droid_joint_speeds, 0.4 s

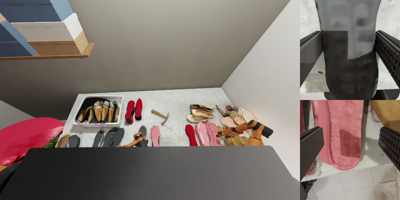R joints 105 -70 -53 -64 8 85 -31, 328 -630 102, 6 0 -100, -18 -98 -1, 62. L joints -86 -102 149 -73 15 78 -62, 294 77 49, 10 0 -100, 1 -100 0, 57. Torso joints 162. Base. Camera 56 2 1016, 60 -1 -80, -1 -100 0

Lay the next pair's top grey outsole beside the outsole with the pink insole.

[0.00, 0.00, 0.00, 0.00, 0.00, 0.00, 0.00, 0.12, -0.04, 0.00, 0.05, 0.06, -0.01, -0.02, -0.07, 0.30, 0.000, 0.000, 0.000, 0.000]
